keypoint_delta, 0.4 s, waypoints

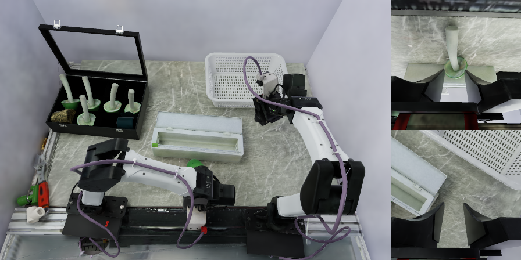R 257 776 509, -32 77 55, 86 0 50, 41. L 26 863 284, -2 96 28, -100 -1 -4, 44. Camera 939, 2 87 50, 100 -2 0

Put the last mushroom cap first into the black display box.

R500500500496500497504500502 L508541498504502497513497499
